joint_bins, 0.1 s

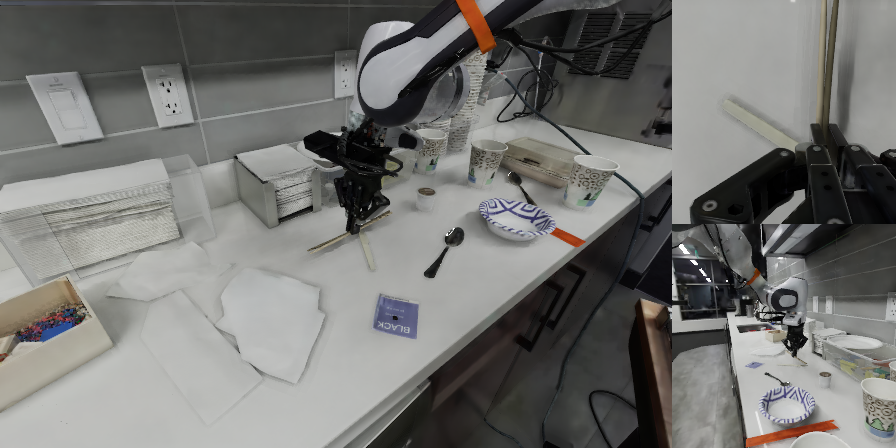R joints 7 26 -8 -107 18 135 95, 654 29 48, 6 17 -98, 95 -30 0, 9. Camera 395 498 405, 45 -70 -55, -84 -54 0

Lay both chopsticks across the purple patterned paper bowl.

127 121 126 120 127 128 125 1
